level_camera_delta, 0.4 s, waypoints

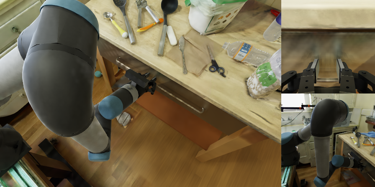R 47 700 438, 53 45 72, 81 0 -59, 29. Camera 612, 0 89 45, 100 -1 0

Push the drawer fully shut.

R501502506500500500499
